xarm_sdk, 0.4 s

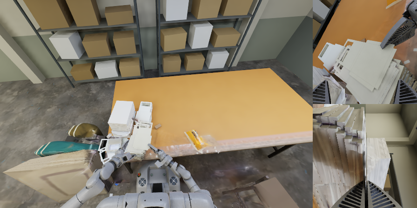R 465 54 150, 69 73 -1, 1 1 100, 1. L 401 194 260, 71 -34 -62, -71 -36 -61, 119. Camera -42 -29 1333, 64 0 -77, -3 -100 -3
right.set_servo_cartesian([464.7, 54.4, 150.2, 90.5, -0.1, 136.5])
right.set_gripper_position(9)
left.set_servo_cartesian([401.5, 194.2, 260.0, -135.4, -29.9, -89.1])
left.set_gripper_position(845)

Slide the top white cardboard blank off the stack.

right.set_servo_cartesian([465.3, 53.8, 151.1, 90.4, 0.0, 137.0])
right.set_gripper_position(216)
left.set_servo_cartesian([401.4, 194.1, 260.0, -135.5, -29.9, -89.0])
left.set_gripper_position(844)
